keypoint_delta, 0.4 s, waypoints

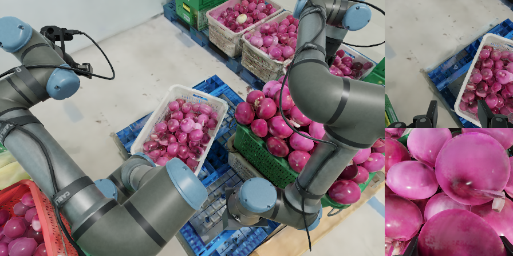R 508 732 674, -14 94 -32, 89 26 37, 85. L -395 586 554, 0 89 46, 100 -1 2, 50. Camera 1496, -1 87 50, 100 1 0

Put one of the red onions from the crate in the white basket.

R389509545549521525477491498 L500500500496500500505500500
